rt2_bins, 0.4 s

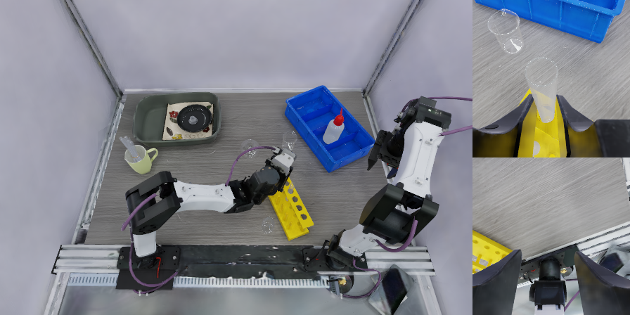R 229 -427 207, 14 -7 -99, -46 -89 0, 54. L 266 -147 139, 75 -60 -28, -63 -78 -1, 18. Camera -171 -10 951, 51 3 -86, 1 -100 -2

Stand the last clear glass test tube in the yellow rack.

0 128 128 128 128 128 128 94 128 128 128 128 128 128 255
